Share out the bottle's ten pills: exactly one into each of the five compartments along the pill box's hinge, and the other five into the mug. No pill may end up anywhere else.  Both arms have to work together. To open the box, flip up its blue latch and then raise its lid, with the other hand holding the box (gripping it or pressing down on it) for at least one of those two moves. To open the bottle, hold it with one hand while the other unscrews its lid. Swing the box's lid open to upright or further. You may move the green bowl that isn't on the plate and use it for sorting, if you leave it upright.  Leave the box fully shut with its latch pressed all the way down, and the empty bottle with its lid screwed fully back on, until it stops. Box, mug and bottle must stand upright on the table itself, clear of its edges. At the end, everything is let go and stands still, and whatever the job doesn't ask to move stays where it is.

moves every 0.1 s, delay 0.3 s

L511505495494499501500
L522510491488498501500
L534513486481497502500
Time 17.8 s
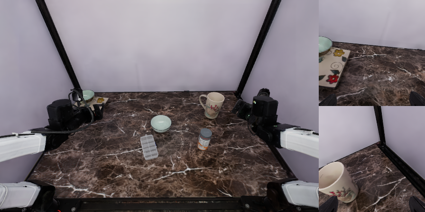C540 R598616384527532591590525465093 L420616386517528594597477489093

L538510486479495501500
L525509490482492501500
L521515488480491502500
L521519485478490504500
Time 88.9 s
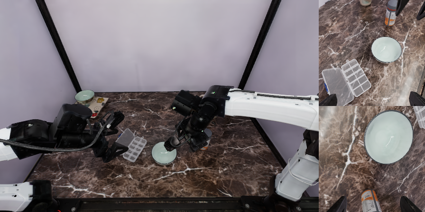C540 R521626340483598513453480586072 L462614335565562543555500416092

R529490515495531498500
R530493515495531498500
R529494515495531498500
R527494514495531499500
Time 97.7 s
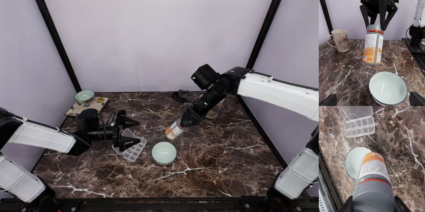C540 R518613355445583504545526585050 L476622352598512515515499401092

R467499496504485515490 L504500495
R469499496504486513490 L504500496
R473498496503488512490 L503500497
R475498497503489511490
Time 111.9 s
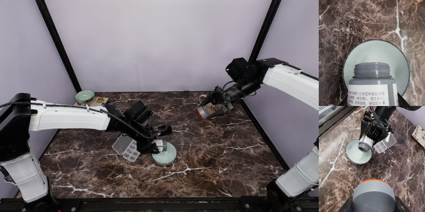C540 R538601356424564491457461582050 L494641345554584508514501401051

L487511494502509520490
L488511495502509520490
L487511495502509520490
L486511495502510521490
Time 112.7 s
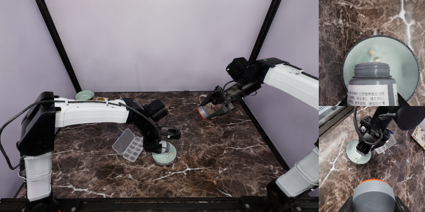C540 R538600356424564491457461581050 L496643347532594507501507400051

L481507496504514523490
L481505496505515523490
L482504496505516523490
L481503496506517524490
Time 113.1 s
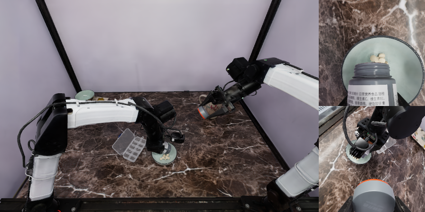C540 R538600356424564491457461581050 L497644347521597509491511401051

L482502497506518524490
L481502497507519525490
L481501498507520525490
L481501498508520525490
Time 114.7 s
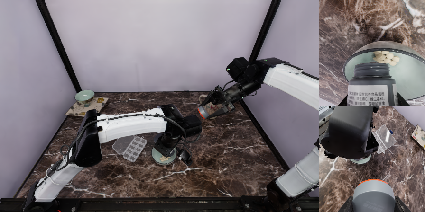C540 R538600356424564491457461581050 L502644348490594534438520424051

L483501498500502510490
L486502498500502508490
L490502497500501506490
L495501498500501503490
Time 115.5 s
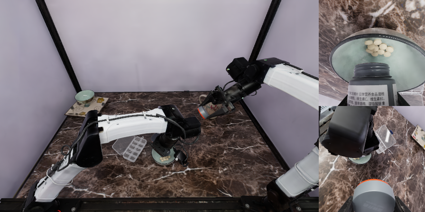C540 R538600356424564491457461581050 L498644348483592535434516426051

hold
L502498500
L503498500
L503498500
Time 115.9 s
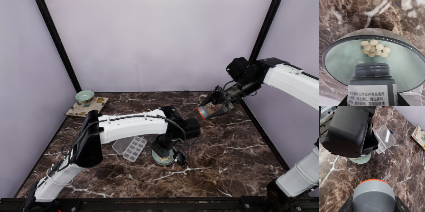C540 R538600356424564491457461581050 L497645348481592535434514427051

L503498500
L503498500
L502498500
L502498500
L501498500
L501498500
L500498500
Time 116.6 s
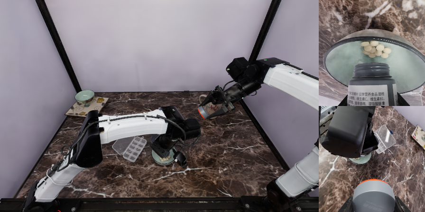C540 R538600356424564491457461581050 L498645348482592535434515427051

L500498500
L500497500
R500500500 L500497500
L500488500498497496490
L499480500497494493490
L499472500497491490490
L498463501497489487490
L496460501495485484490
L494461502492482482490
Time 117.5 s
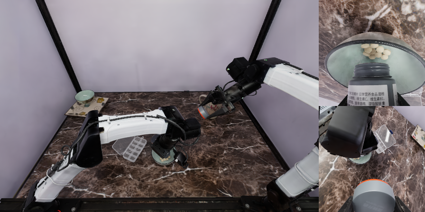C540 R538600356424564491457460581050 L498644347483593533435515426051

L493467502490480481490
L492475500489480480490
L493483497489481480490
L497487496489481478490
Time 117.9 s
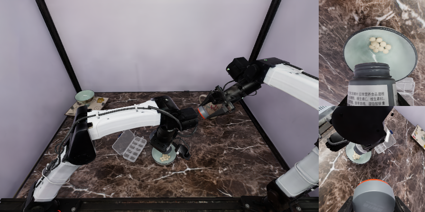C540 R538600356424564491457460581050 L498635347493596528445519419051

L503486498490482475490
L506487500490482473490
L507486501490482472490
L510486502491483471490
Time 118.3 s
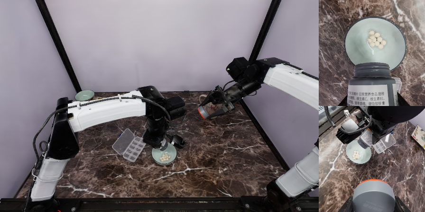C540 R538600356424564491457461581050 L493631345502598518462517409051

L512486502491484470490
L513486503492485469490
L515485505492486468490
L516483507493488467490
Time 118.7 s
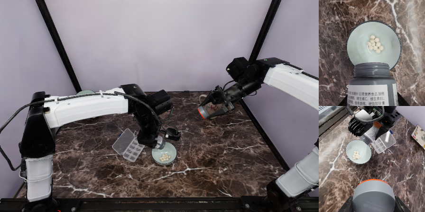C540 R538600356424564491457460581050 L491629344520597511481515403051

L518482509494490466490
L519481510495491465490
L520481511497493464490
L521479512498494463490
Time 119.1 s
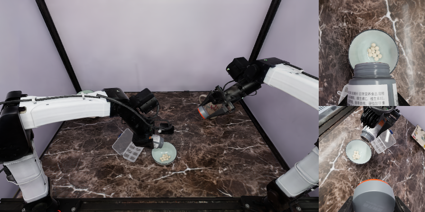C540 R538600356424564491457460581050 L489629344540591508496510401051

R490501499504497500490 L521477513499496463490
R480502498508494500490 L521474514500497462490
R467503498513490501490 L521471515501498462490
R457505498517487502490 L520470514502499461490
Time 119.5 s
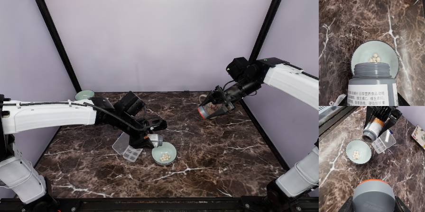C540 R538600356424564491457461581050 L489629344561579508507505400051

R454507500519487502490 L520473515503500462490
R453510503520487502490 L519476516503500463490
R467511506514491501490 L517475513504501470490
R474513508511494501490 L516475512504501474490
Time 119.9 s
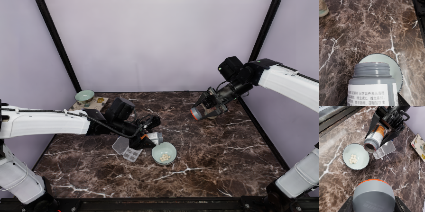C540 R529599354424565490449452571050 L491630347579561510512501401051

R479513508509495500490 L514479510504502477490
R477511505511494501490 L510484509503502479490
R475512503511492501490 L507488510502501480490
R476514504509494501490 L506487510502501480490
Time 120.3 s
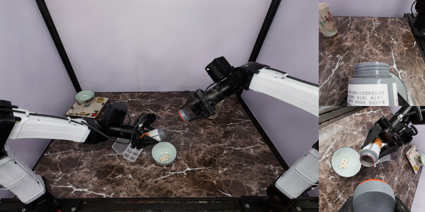C540 R519600353424565491444443560050 L494626349591540512514500401051

R479515505507496500490 L506486509503501479490
R481516504505497500490 L505485508504501481490
R484516503504498500490 L503486507504501482490
R486516503503499500490 L502485506503501486490
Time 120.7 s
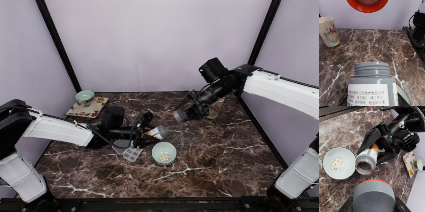C540 R513602353424565491441438552050 L495626351595527513514498401051

R488517503 L501487505503501489490
R488517503 L500490504502501493490
R488518503 L500494503502501495490
R490516502 L499498503501501497490
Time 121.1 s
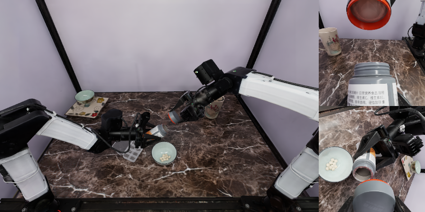C540 R510603353424565492440436549050 L497624352598515513514498401051

R493515502 L499499504500501497490
R495513502 L499499503
R496512502 L500499502
R496512501 L500498500
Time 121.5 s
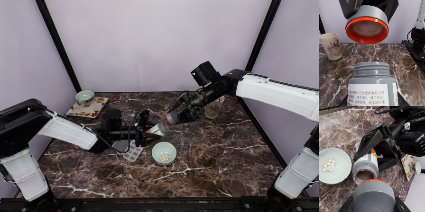C540 R507605353424565493440436548050 L497622352598512513513499401051

R496512501 L500498500
R496510501
R497506501
R498502501
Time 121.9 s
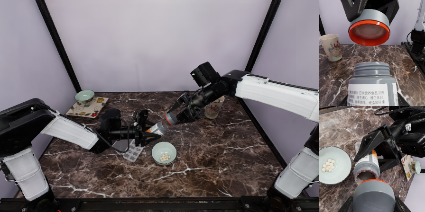C540 R507606353424565493441436548050 L497622353599510512512499401051

hold
hold
hold
hold
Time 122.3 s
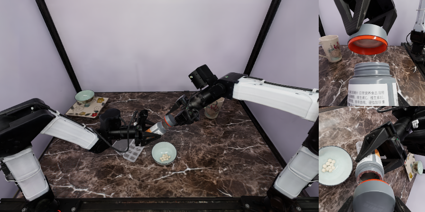C540 R506608354425565493440436548050 L497622353599509512512499401051

R500502497
R498504496499499499490
R498504496
R497504496
R497506497499499499490
R498506498
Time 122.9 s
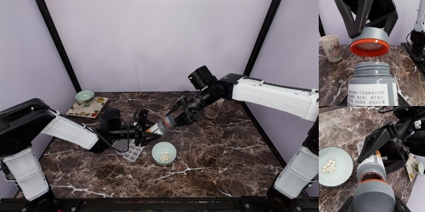C540 R506609353425566492440437548050 L497622353599509512512499401051

R499503499
hold
hold
hold
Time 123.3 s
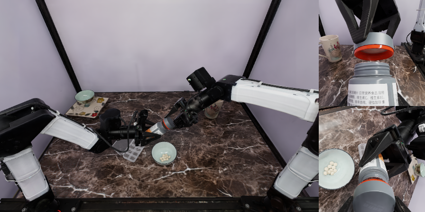C540 R505610352425566491439437548050 L497622353599509512512499401051

hold
hold
R498503501
R496506502
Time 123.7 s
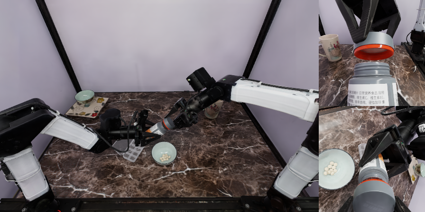C540 R505610352425566491439437548050 L496622353599510512512499401051

R493508502
R492508501
R491507500
R492506500
R494505500
R494505499
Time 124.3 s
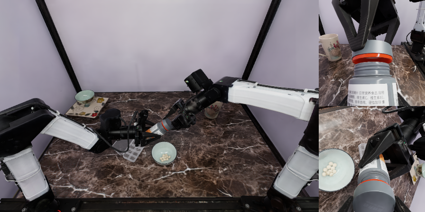C540 R503613352426566491438438548050 L496622353599510512512498401051

R494505499
R494504499
R494505499
R493505499
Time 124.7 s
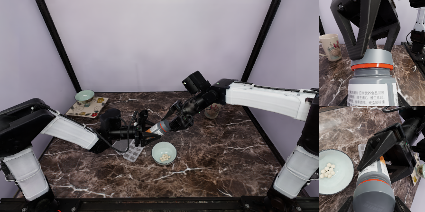C540 R502614352426566491438438548050 L496622353599510512512498401051

R495504499
R495503499
R496503498 L501498499
R496503497 L501498499
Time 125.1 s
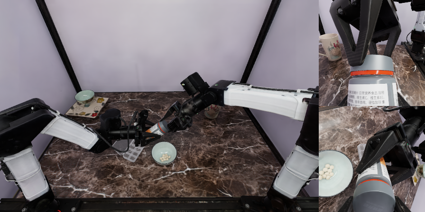C540 R500615352426566491439438548050 L496623353599510512512498401051

R496503497 L501498500
R496503497 L501498500
R496502497 L501497500
R496502498 L501497500
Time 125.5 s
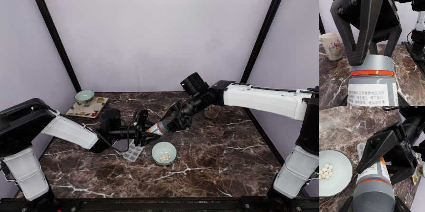C540 R500616353426566492439438549050 L496623353599511512513498401051

R496501498 L501496500
R497501498 L501496500
R497500498 L501495500
R497500498488510499490 L501495500
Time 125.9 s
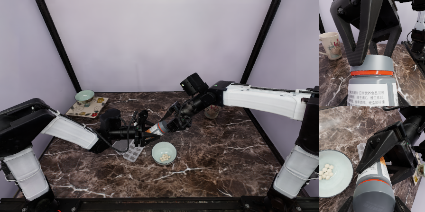C540 R500616353426567492439438549050 L496623353599511512512498401051

R497500498475521498490 L501495500
R497500498465530497490 L502495500
R497499498459535497490 L502495500
R497499498456537496490 L502495500
R498499498454539496490 L502494500
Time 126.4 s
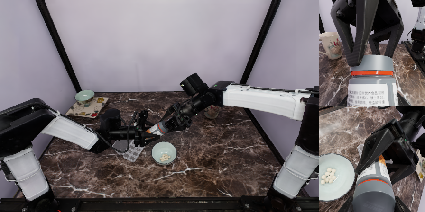C540 R500616353426567491444445562050 L496624353599511512512498401051

R498498498454539496490 L502494500
R498498498453540496490 L502494500
R498499499460534496490 L503494500
R499498499467528497490 L503494501
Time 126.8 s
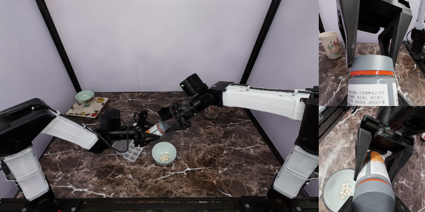C540 R499616352425566491469477592050 L496624353599511512512498401051

R499498500474523498490 L503494502
R499498501477521498490 L503494503502498498490
R498498501479519498490 L503493503502498498490
R498497502480519498490 L503493504502498498490
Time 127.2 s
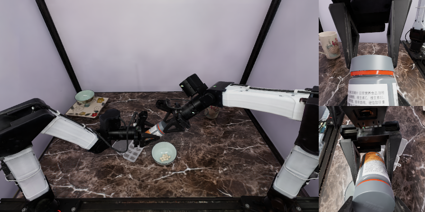C540 R499616352425566490497511599050 L496624352599512510511497401051

R498497502481519498490 L503493504502498498490
R498497503481519498490 L503493504502498498490
R498497503481519498490 L503493504502497498490
R500500500500500500490 L502493506504497498490
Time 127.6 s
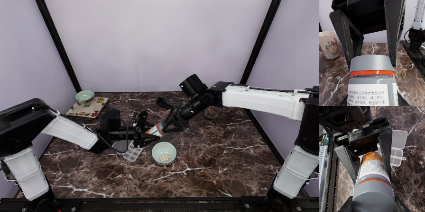C540 R499616352425565490512529595050 L496624352599512510510497401051

R500500500500500500490 L502492508506496498490
R501500501 L502492509507495498490
L503492508506495498490
L503492508506495498490
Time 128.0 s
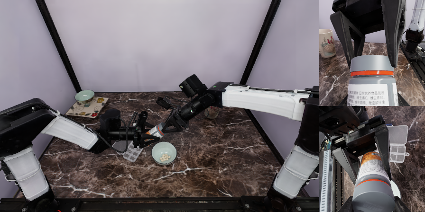C540 R499617351425566489518536592050 L496624351599512507508493401051

L503492508506495498540
L502492508505495498540
L502493506505497498533
R502495503 L501497502
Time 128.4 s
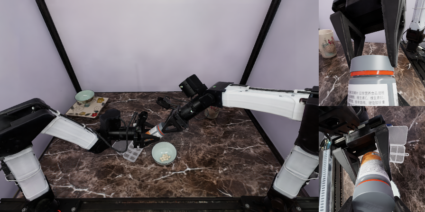C540 R499617351425566489517535592050 L496624351599512508509494401056

R502493504 L501499498
R502494504 L500502497
R502494503 L500504496498502502500
R501494502 L500504497498502502500
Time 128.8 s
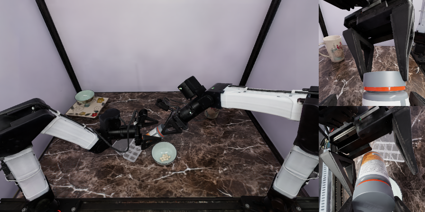C540 R499618350426566488517536592050 L496621354599509514514500401092

R501494501 L489504495497502502500
R501494501 L478504493496503502500
R501494501 L465504491495504502500
R501494501 L455503489494504502500
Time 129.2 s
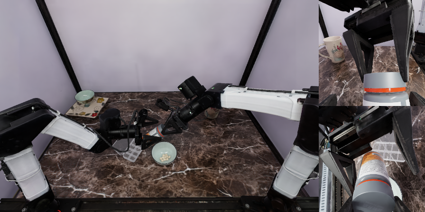C540 R499618350426566488517536592050 L496621354599509514514500401092

R507481501502500502490 L459501489495504502500
R514468501503500503490 L468503487495504502500
R515465500503500503490 L479505487496504502500
R517467499502499501490 L488508488496504505500
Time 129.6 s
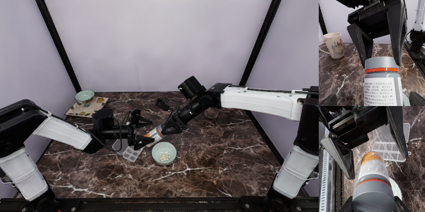C540 R499618350426566488517536592050 L488622353599510512513498401092

R518478497501497498490 L495507489497504509500
R520487497499497495490 L499505491498503511492
R523491497498497493490 L501502493500503512492
R524500498498497490490 L503503494500503513490
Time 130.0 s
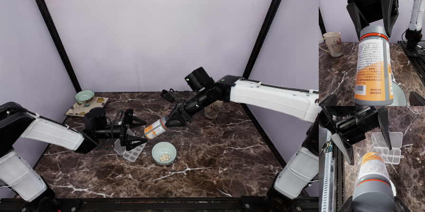C540 R503608352424564492518532593050 L483621351599511510510497401092

R525508499499497487490 L504509494499502515495
R526519500499496484490 L503513495498501516493
R527528502499497481490 L503513495497501516495
R534535506500497477490 L504517495497501520488
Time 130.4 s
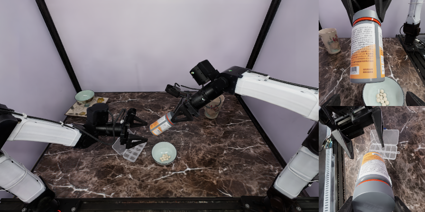C540 R509604353427567492518531593050 L484620350598520507507499400082

R541539508500497473490 L506520495497502524491
R536533507500497476490 L503520495497501521494
R539532507501497475490 L502525494496501524491
R542532506502496473490 L500532493495501527491
